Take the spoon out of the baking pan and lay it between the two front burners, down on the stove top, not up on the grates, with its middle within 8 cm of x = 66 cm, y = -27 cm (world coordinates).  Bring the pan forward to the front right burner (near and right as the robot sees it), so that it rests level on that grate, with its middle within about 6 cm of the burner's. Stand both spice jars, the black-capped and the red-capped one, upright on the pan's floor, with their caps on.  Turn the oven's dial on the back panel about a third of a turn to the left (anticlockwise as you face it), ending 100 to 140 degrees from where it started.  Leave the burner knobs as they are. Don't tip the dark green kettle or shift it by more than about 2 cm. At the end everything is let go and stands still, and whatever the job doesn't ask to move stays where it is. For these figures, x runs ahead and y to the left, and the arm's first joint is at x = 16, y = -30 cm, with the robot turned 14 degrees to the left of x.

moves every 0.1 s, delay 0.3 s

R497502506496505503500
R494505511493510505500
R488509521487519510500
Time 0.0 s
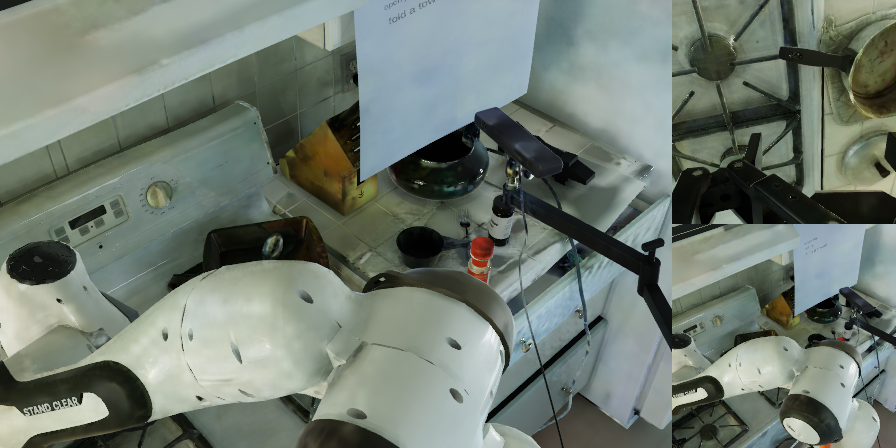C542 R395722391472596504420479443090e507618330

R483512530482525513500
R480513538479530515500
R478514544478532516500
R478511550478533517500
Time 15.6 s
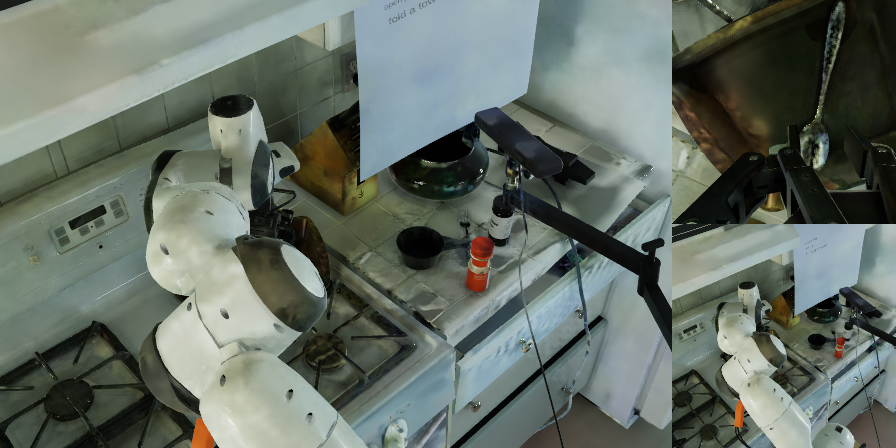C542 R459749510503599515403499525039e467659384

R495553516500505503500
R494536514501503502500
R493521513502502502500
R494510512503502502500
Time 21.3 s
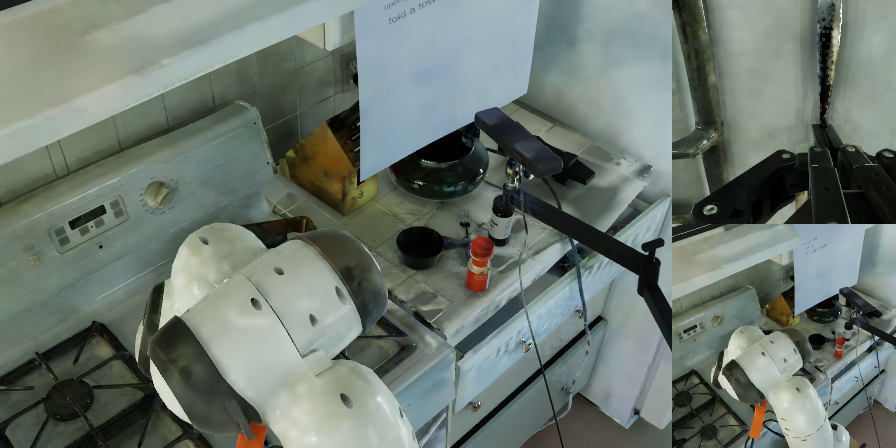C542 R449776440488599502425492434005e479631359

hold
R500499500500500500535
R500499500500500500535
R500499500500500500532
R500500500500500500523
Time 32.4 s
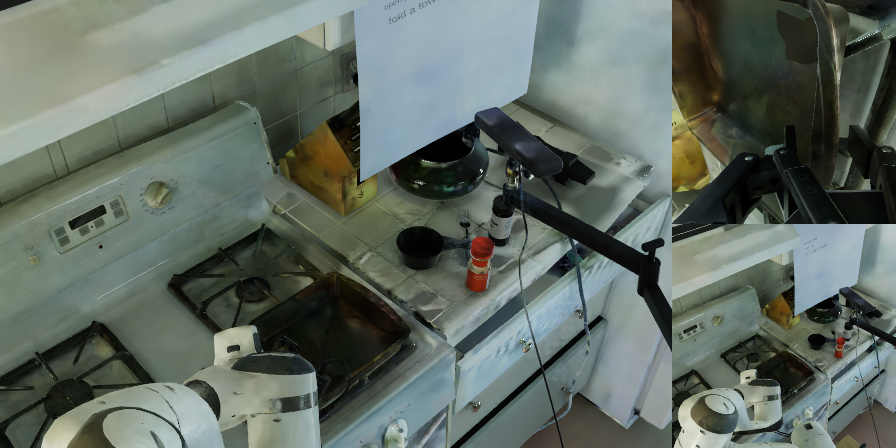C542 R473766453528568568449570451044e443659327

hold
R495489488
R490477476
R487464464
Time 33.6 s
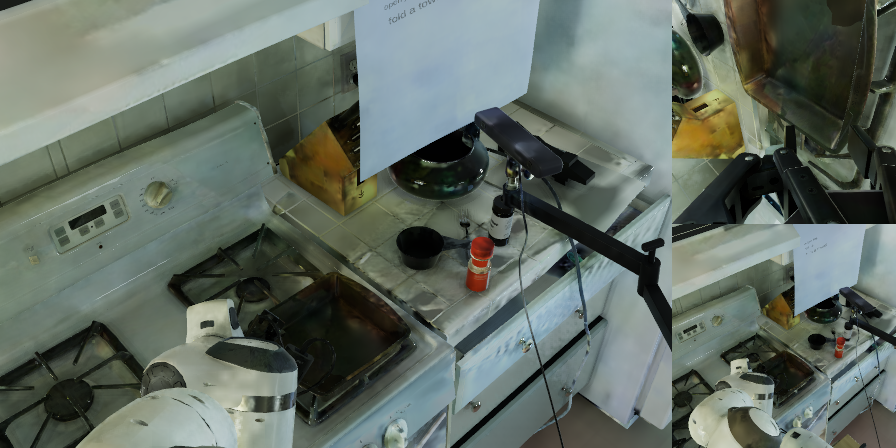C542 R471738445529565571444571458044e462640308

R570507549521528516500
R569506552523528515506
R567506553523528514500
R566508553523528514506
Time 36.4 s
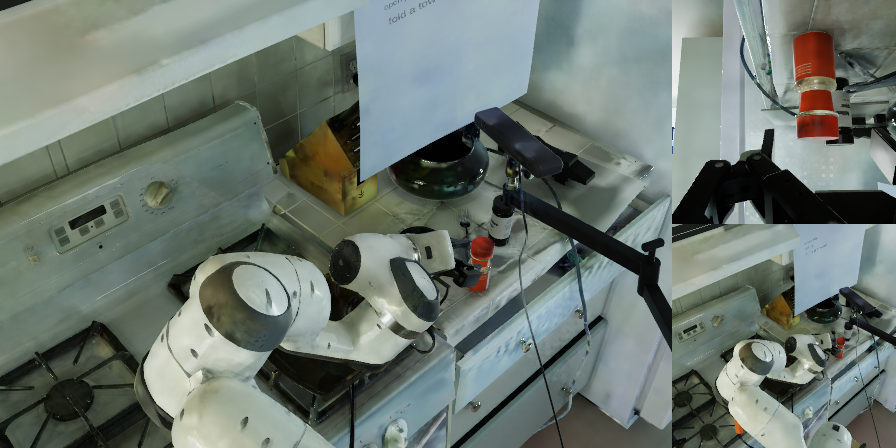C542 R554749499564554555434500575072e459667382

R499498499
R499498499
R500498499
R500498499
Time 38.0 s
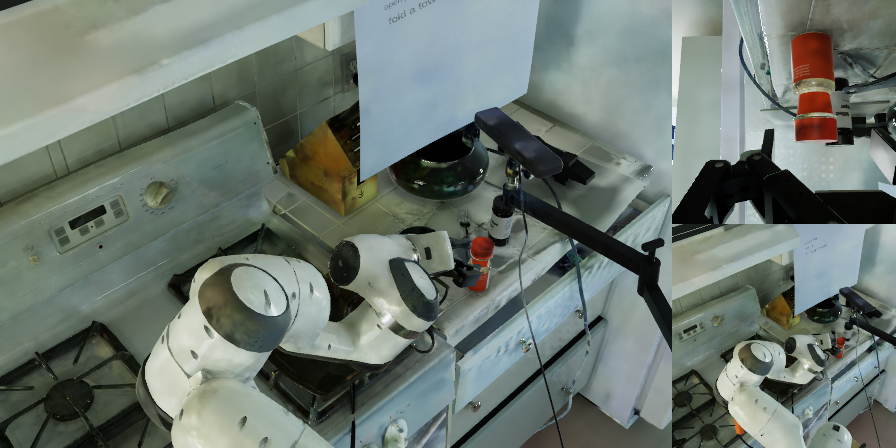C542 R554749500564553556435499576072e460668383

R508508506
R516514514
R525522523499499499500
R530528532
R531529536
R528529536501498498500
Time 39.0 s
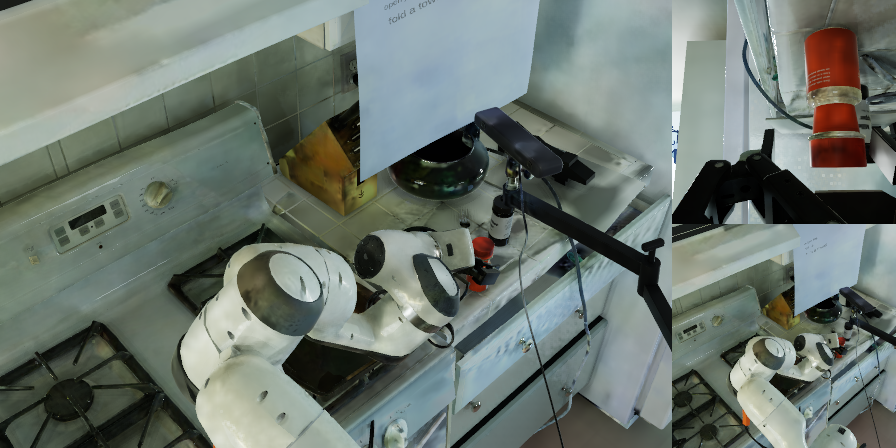C542 R566756507564555553436500577072e469672393

R500513511500497498500
R499512508500497498500
R498513506
R498512505
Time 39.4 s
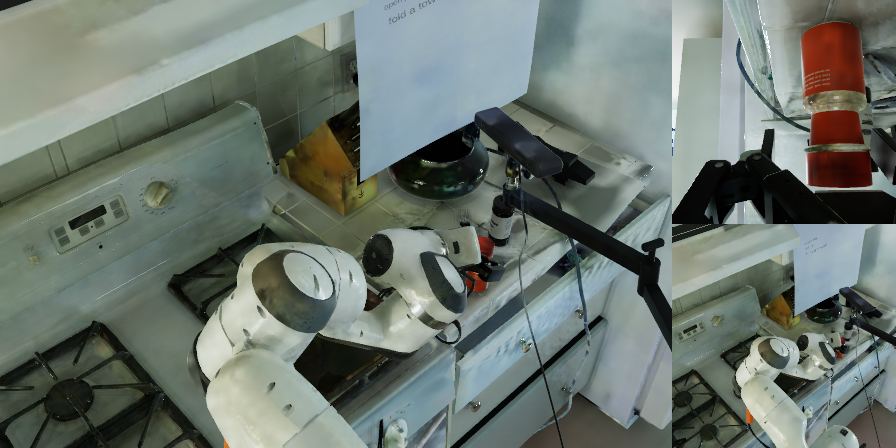C542 R568757511564554554435501576072e471675396

R498512505500498499460
R498512506500498499460
R498512506500498499460
R498512505500498499460
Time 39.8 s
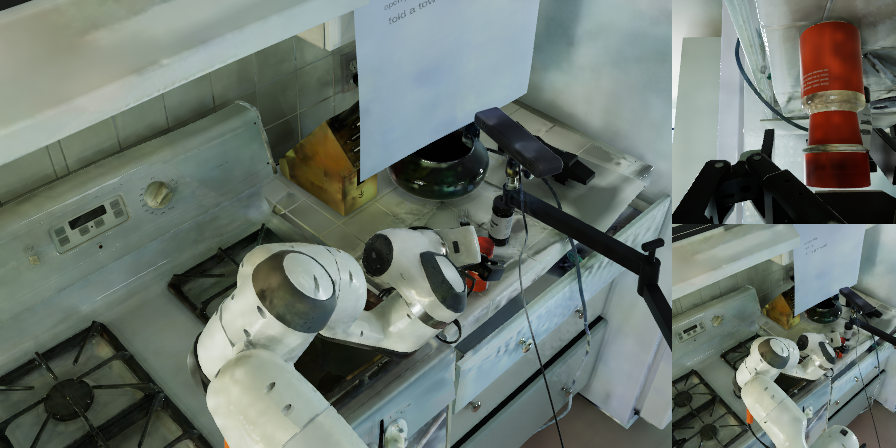C542 R568757511564554554435501576069e471676396

R499511505500498499460
R501510503500499499460
R501510502500499499460
R500510501500500500460
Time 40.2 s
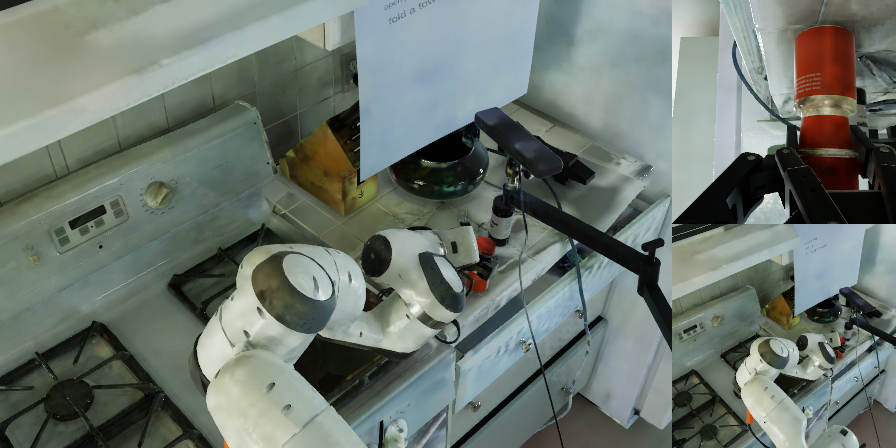C542 R567758512564554555434501575042e471676396

R500510501
R500510501
R500510500
R500510500
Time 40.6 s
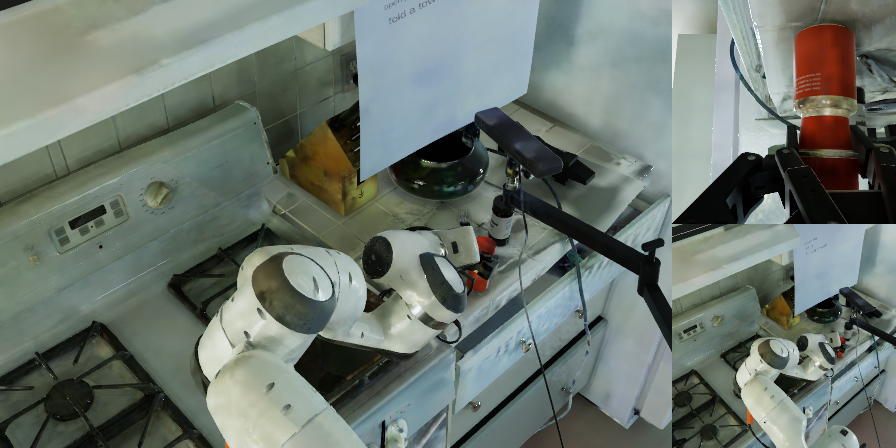C542 R567758512564553556434501575042e470677396

R492501493
R483493487
R474483479
R467473471
R462459463
R461449457
R459444452500503503490
R458444448500503503490
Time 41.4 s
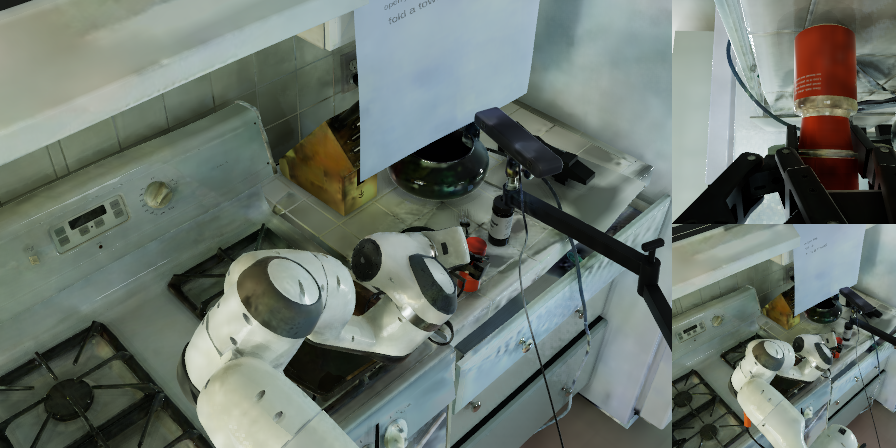C542 R559754509564552557432503573042e465674391

R453454444499504504490
R449464441498504504490
R444478440498504504490
R441488440499504504490
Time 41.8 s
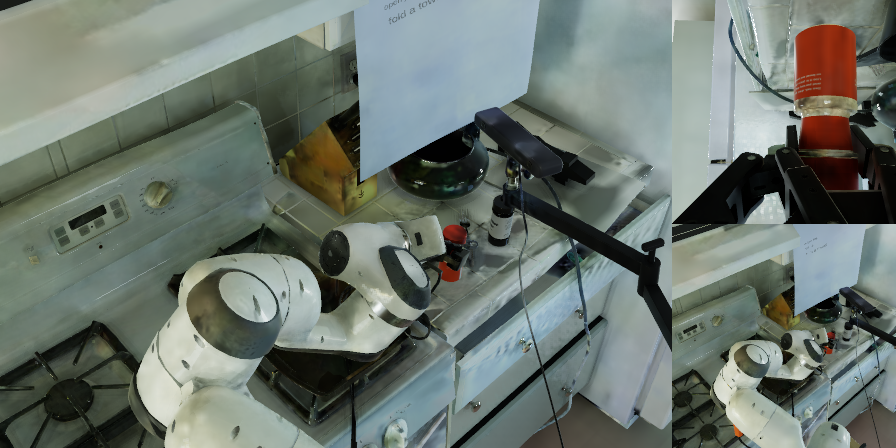C542 R547738500565550558432502574042e455666375

R441493442499504503490
R442494443501504503490
R447492447502505502490
R452491450503505501490
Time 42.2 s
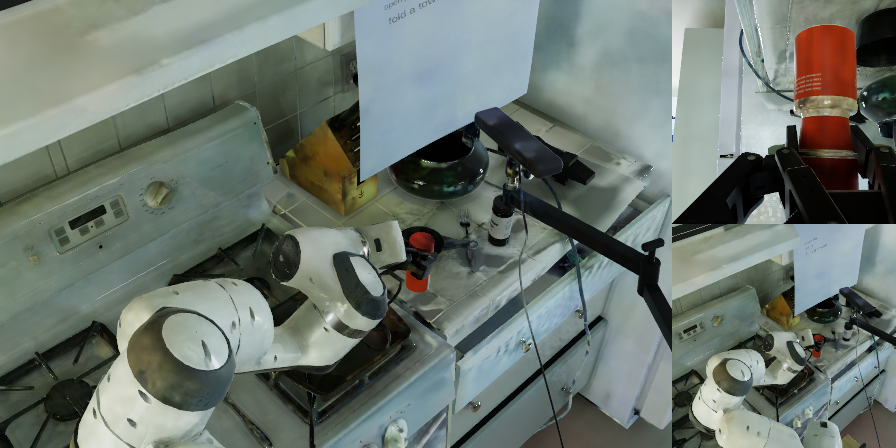C542 R529734485564553555433504574042e446661354

R459493456504504500490
R465496461504504500490
R477509470505504500490
R487520478505504500490
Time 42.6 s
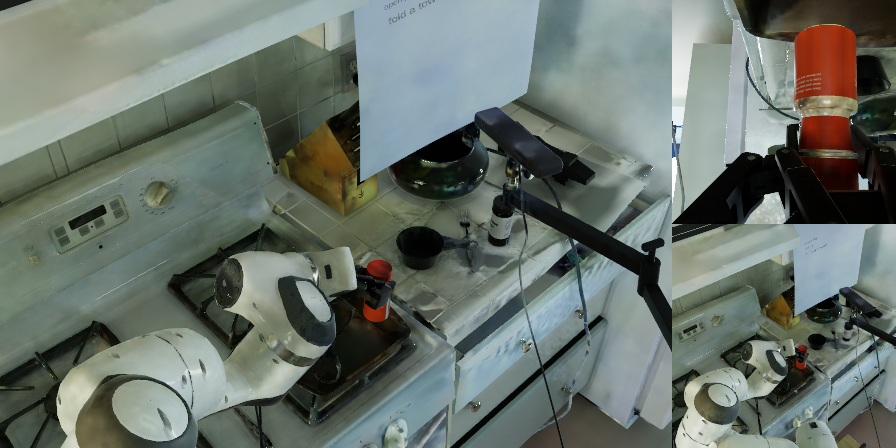C542 R511736471564555553434504575042e441662335

R498532487504504500490
R504539492504504500490
R507532498505503500490
R507524502505502500490
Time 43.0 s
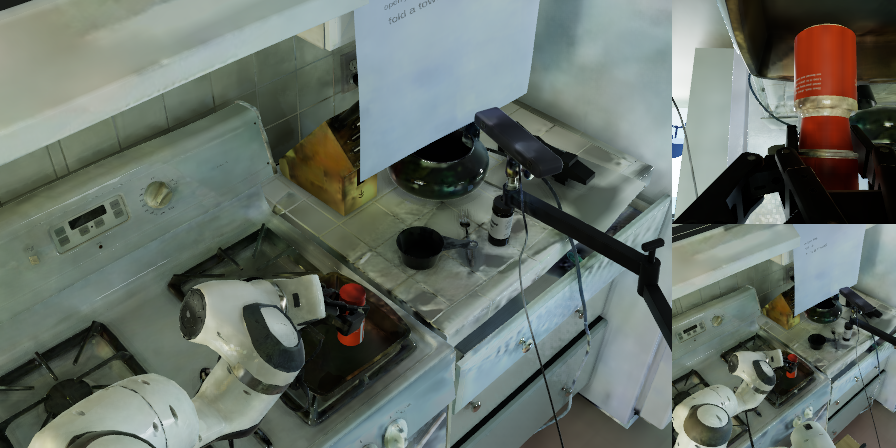C542 R502743463565555553434504575042e439666325

R506510505505502501490
R504506503504502502490
R502506501503502503490
R501506501503502503490
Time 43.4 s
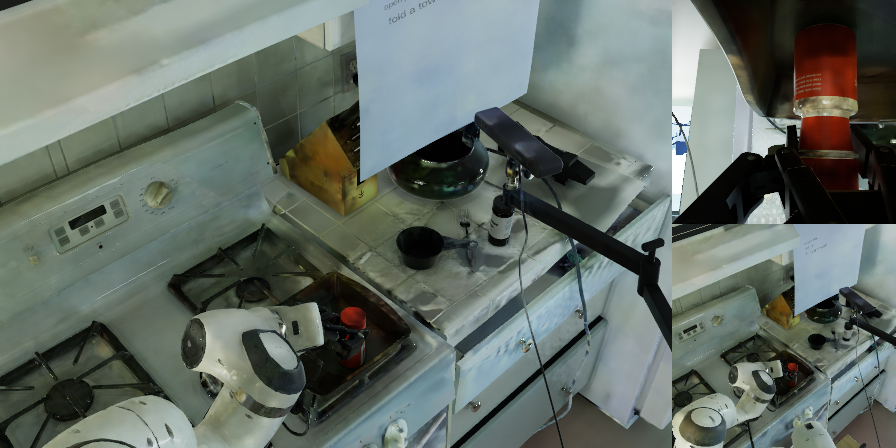C542 R504751462566553553435505576042e437671326

R501506501502502503490
R501506500502502503490
R501506500502502503490
R501506500502502503490
R501506500502502503524
R501506500502502503524
R501506500502502503524
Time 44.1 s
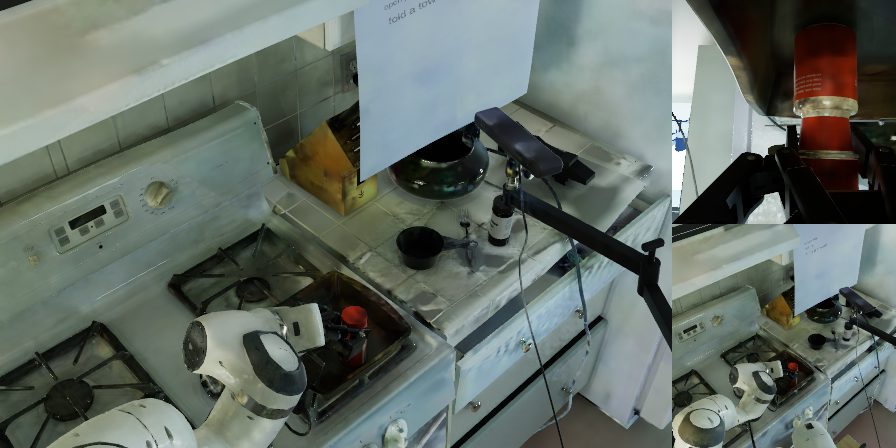C542 R504751463566552554435505576042e436672326

R501504501503502503517
R500500503503502503507
R500498503502501502500
R499497502
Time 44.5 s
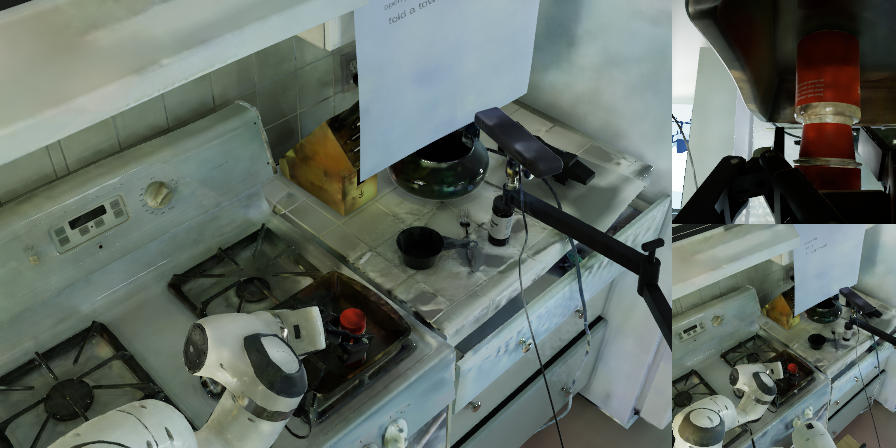C542 R504754462566553553436504577066e436673327

R500498501
R500498500
R500498499
R500498499
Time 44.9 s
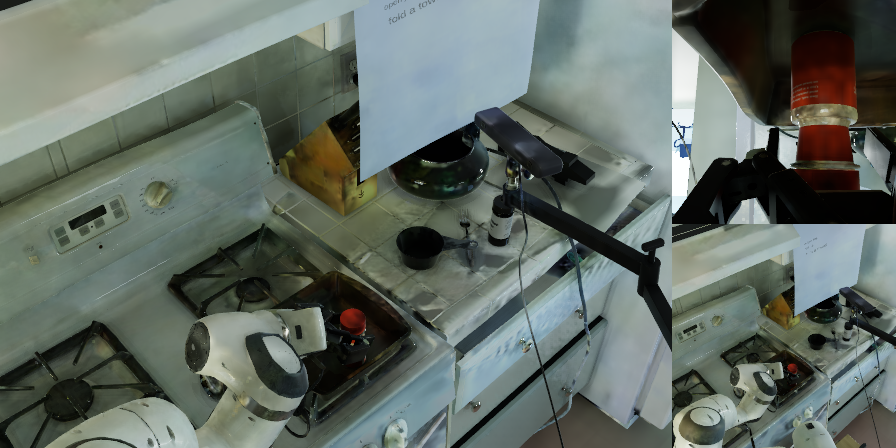C542 R504753463566553553436501577066e436673328

R500498499
R498480497
R496461496
R495441495
R496431491
R514448504495500502500
R532469520493501504500
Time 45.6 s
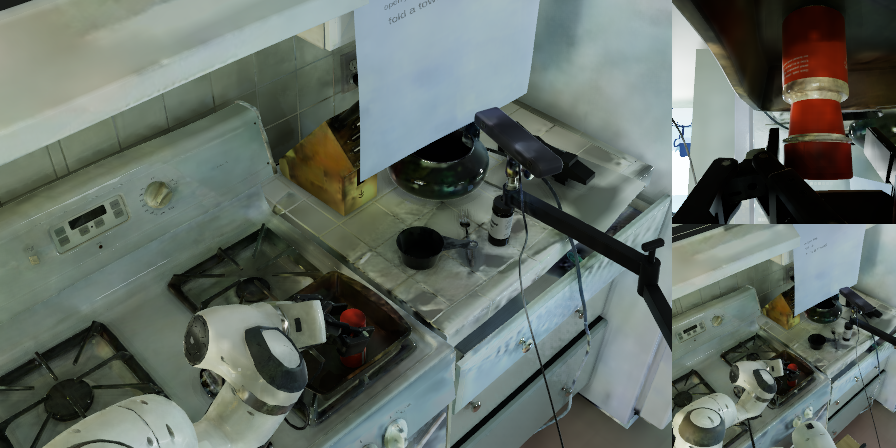C542 R504744465566551555437499577066e437671326

R550495537491501505500
R559509552491501505500
R560516563492500506500
R557520567493499507500
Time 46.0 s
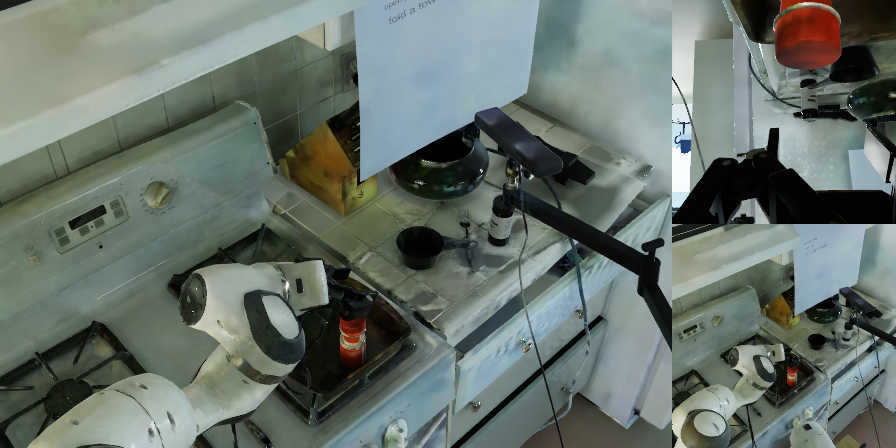C542 R510730468566553553438499578066e441664329

R551521568493498507500
R547520567494498507500
R545518567494497507505
R544518567494497507505
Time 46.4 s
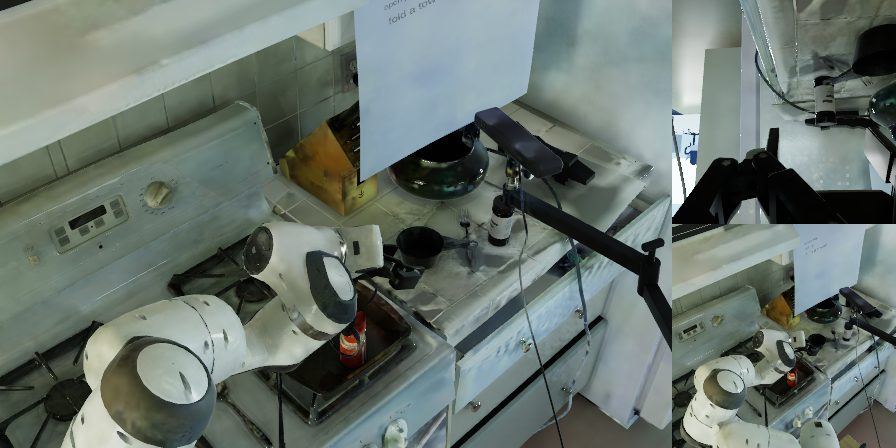C542 R531733486566558548441500580066e448660355

R545518567494497507505
R546517567494497507500
R546517567493497507500
R547518565492498507500
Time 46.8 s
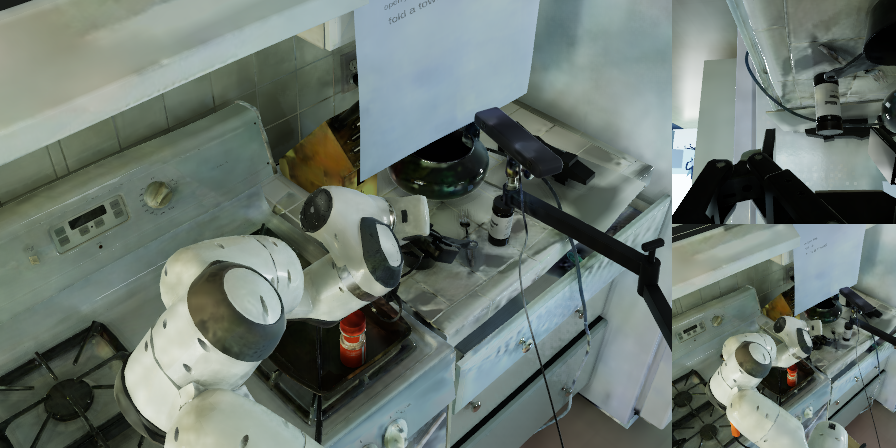C542 R548738505563563546442499581071e463659379

R541517560492498506500
R536516554493498504500
R523517542494498502500
R512520531494498501500
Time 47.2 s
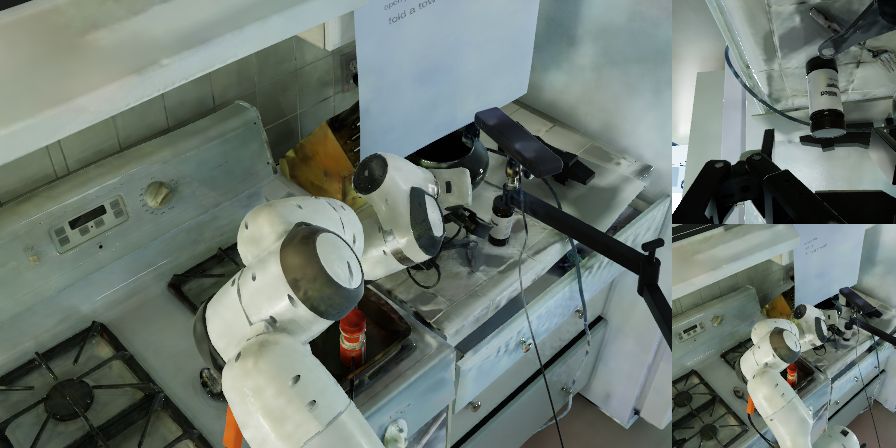C542 R565741523558568544442498581072e481662395

R502522521494498500500
R497522515494498500500
R495520509494498499500
R494519505494498500500
